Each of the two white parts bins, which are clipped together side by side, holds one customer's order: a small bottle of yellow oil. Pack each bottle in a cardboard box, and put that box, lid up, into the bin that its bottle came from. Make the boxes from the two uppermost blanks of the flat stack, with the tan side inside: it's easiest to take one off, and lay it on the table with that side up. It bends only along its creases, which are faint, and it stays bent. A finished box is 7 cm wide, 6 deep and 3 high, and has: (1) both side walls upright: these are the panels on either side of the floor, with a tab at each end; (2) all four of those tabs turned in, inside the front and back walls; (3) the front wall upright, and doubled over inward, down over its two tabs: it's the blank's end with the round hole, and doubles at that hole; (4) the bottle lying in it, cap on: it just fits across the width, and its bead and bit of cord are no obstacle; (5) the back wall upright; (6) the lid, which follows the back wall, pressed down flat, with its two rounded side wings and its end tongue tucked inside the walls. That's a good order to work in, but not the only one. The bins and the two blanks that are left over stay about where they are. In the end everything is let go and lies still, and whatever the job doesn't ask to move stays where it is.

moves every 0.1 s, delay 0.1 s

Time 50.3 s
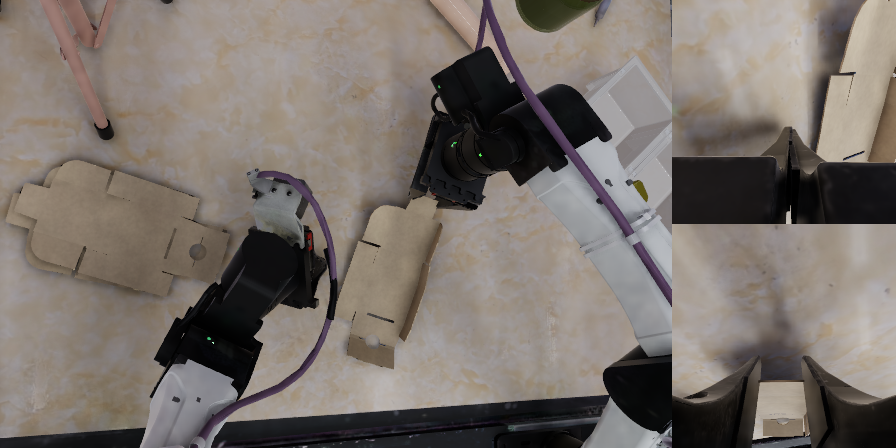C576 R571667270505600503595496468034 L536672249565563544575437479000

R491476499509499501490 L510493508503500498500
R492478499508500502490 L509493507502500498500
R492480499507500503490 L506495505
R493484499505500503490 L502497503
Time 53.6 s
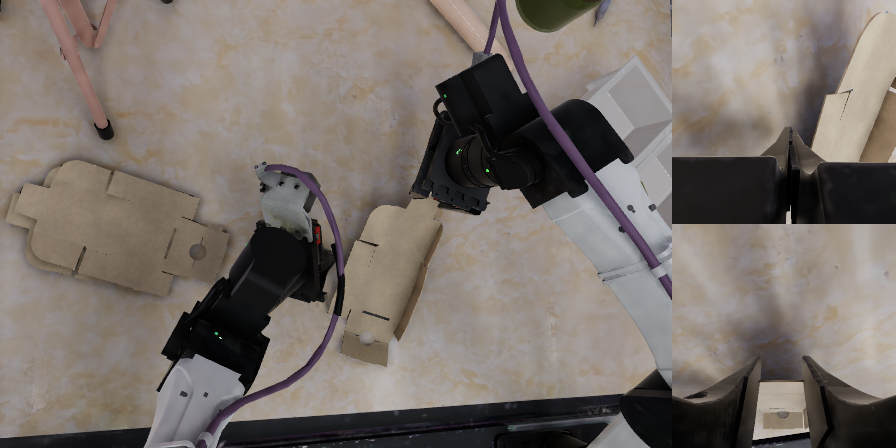C576 R568660270504599511595500468034 L539671251566561545574436478000

L519498487
L520498489
L518497493
L513496497
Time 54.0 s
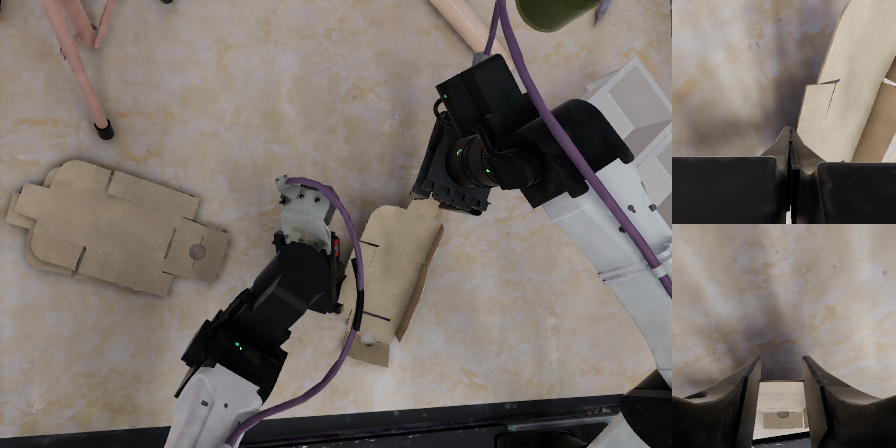C576 R569660270505599511595499468034 L544671247565562544574437477000

R498500503 L511495499
R497500504 L506494501
R497500503 L503494502501500497500
R496500503 L497493504501501497500
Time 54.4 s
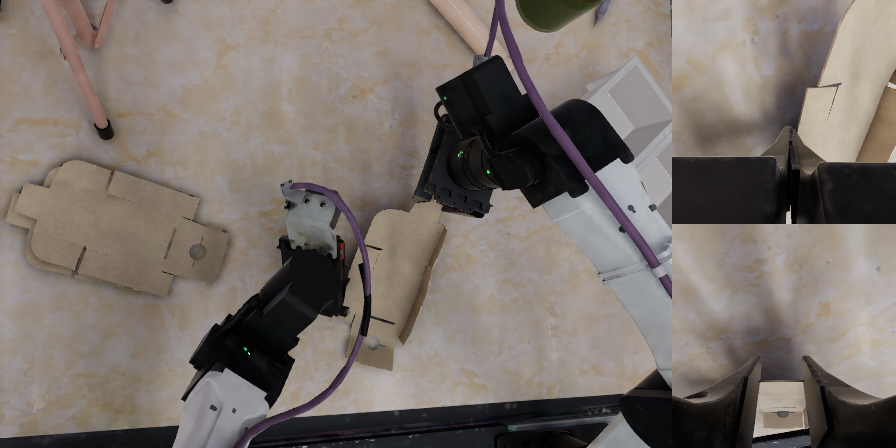C576 R569660269506599510595498468034 L545671246564562545575438479000

R496500503 L492492505501501497500
R497500503 L493492504501502497500
L496492501502502498500
L499488496502503498500
